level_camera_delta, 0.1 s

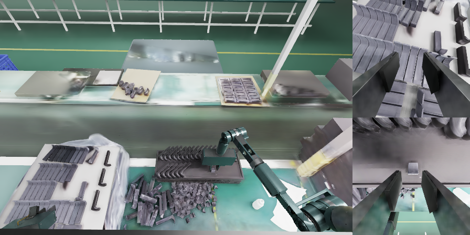R 209 847 392, 0 100 0, 100 0 -2, 29. L -551 824 179, -8 76 64, 98 -7 21, 34. Base. Camera 1003, 1 75 66, 100 -1 0

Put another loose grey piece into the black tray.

R500490499499500500507 L500500500500500500499 B500500500
